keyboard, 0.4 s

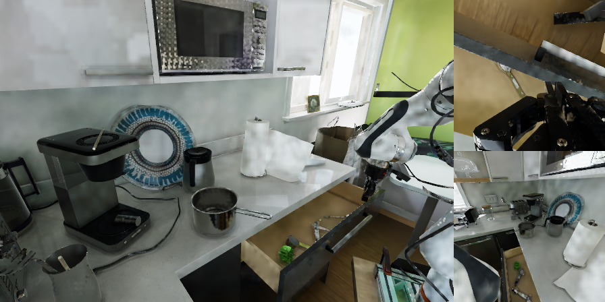R 601 536 819, -8 100 5, -49 1 -87, 8. Camera 547, 0 36 93, 100 0 0

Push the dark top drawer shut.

> d13 f23 s45 i1 e14 j2 x8
